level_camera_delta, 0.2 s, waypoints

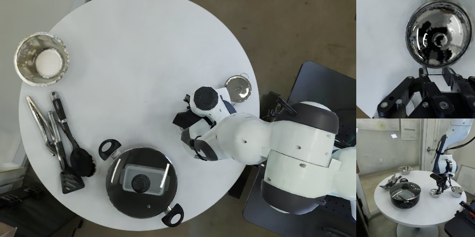R 72 1362 105, 1 100 0, -87 1 50, 33. Camera 1393, -1 100 5, 100 1 0

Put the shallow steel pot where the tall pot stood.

R501497498500500500467
